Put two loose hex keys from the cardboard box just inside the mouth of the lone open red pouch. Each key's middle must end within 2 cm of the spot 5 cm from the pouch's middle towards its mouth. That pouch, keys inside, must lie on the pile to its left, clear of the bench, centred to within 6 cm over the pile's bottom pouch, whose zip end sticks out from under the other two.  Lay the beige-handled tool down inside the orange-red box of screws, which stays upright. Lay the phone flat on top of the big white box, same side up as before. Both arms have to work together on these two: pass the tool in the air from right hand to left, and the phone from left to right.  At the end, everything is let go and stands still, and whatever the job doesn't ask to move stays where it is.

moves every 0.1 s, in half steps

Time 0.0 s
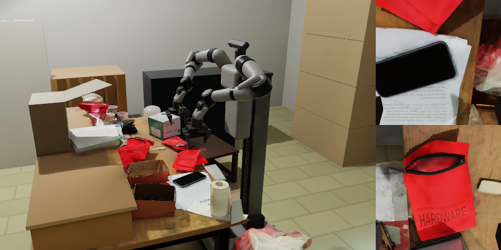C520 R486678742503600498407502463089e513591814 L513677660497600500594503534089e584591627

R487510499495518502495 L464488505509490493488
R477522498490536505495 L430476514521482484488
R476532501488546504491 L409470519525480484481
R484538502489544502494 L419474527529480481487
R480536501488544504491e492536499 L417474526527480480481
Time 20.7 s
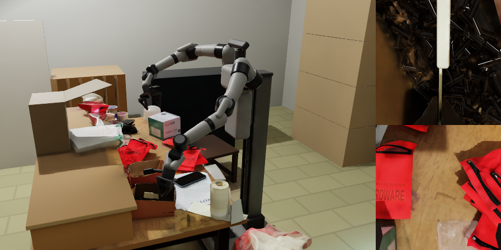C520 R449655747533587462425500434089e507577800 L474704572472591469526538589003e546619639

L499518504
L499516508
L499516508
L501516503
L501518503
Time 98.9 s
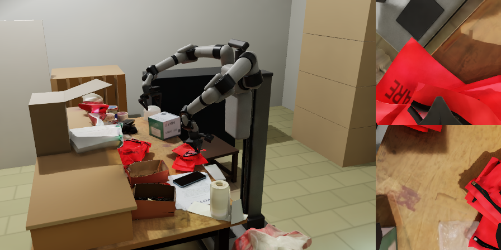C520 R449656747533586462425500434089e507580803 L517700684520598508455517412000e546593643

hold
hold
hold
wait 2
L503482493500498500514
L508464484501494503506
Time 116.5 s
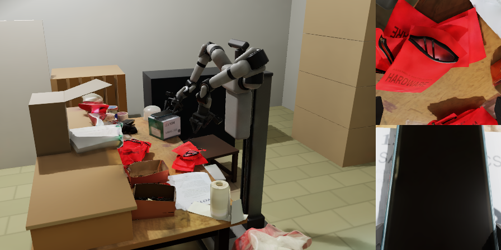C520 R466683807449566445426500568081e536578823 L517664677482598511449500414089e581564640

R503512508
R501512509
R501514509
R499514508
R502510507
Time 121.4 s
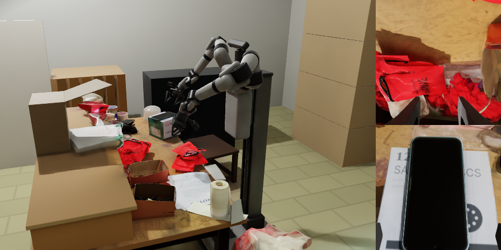C520 R469667811449566445426499568089e549568823 L479672683455588514507519402027e563579636

L458526497505480504495
L460530498506482502496
L446534494507478505500
L452532492505480504500
L458538497506482502494
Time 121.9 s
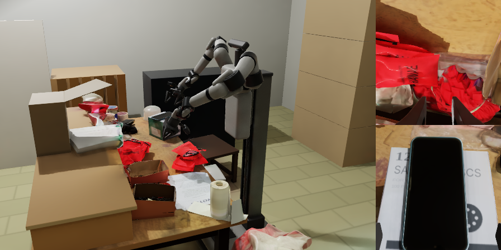C520 R469667811449566445426499568089e549568823 L467678683449585512522526406019e555589637

L445540492507480505494
L446542490506480502500
L453546495506482500500
L444546496506480502500
L445546494505480504500
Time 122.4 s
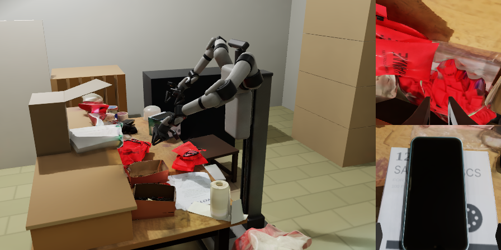C520 R469667811449566445426499568089e549568823 L454686682444582508534532411014e547599640

L448548495505482504493
L448548495506482502493
L451542494506484502500
L470528499504490501500
L477524500503492503496
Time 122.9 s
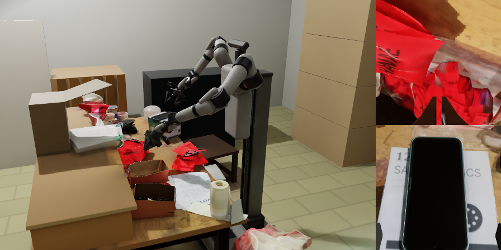C520 R469667811449566445426499568089e549568823 L442695682441580504545537419002e540610647

L474524494503490503500
L473524492501490503500
L482522497502494501500
L485516499502494501500
L487514495
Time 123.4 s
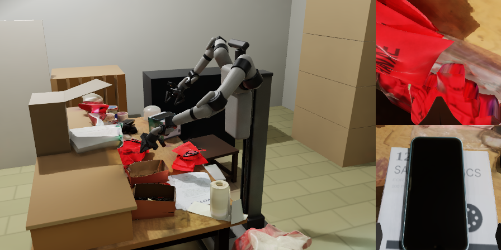C520 R469667811449566445426499568089e549568823 L436699681439579503549540422000e537615651

L490514492500496500500
L492514493500496500500
L492514493500496500500
L491512495502496501500
L493510495
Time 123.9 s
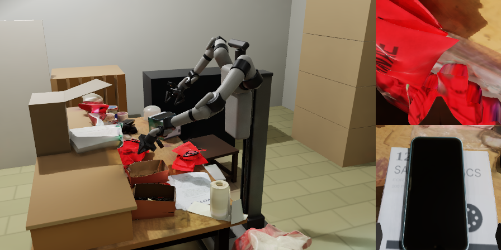C520 R469667811449566445426499568089e549568823 L433701681438578502550542424000e536617653

L498510495
L500508494
L502506494
L503506493
L503506493
L503506493
L502506494
L501504496
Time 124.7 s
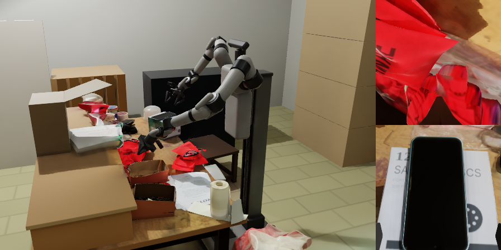C520 R469667811449566445426499568089e549568823 L433701681438578501551542425000e535618654

L501502496
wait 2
L490518498499498497500
L482536495500498494500
L480546501501500492500
L482540513501502492500
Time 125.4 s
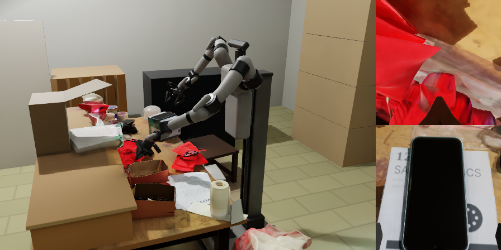C520 R469667811449566445426499568089e549568823 L430709677441581499554538425000e532621660

L488522515
L489516517
L486518508
L494514504
L499508515
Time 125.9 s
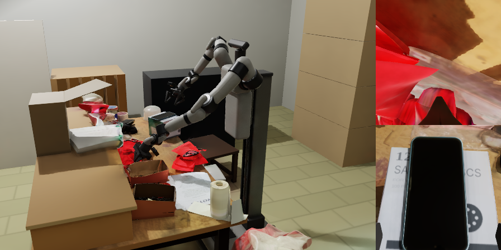C520 R469667811449566445426499568089e549568823 L428713678442582499554538425000e528623667

L494504515
L494502521
L497502520
L499500515
L499498519
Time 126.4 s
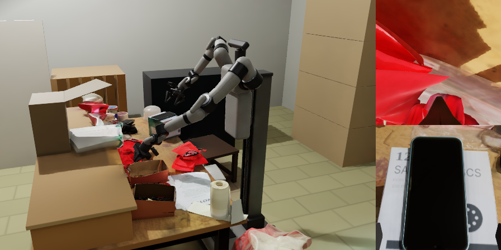C520 R469667811449566445426499568089e549568823 L427713680442582499554538425000e527623669

L498498523
L499500519
L498498523
L497498525
L497498525
